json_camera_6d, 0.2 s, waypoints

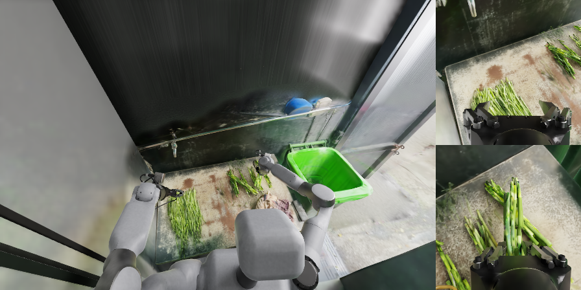R 333 220 1370, 10 36 93, 95 25 -20, 28. L -233 255 977, 18 19 96, 97 12 -20, 88. Camera 1210, -4 -68 -73
{"right": {"position": [0.333, 0.220, 1.370], "rotation": [0.306, -0.898, 0.316, 0.947, 0.253, -0.199], "gripper": 0.028}, "left": {"position": [-0.233, 0.255, 0.977], "rotation": [0.160, -0.973, 0.166, 0.971, 0.125, -0.204], "gripper": 0.088}}

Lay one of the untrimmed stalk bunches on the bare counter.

{"right": {"position": [0.324, 0.193, 1.339], "rotation": [0.304, -0.900, 0.312, 0.948, 0.253, -0.192], "gripper": 0.021}, "left": {"position": [-0.233, 0.255, 0.977], "rotation": [0.160, -0.973, 0.166, 0.971, 0.125, -0.204], "gripper": 0.088}}
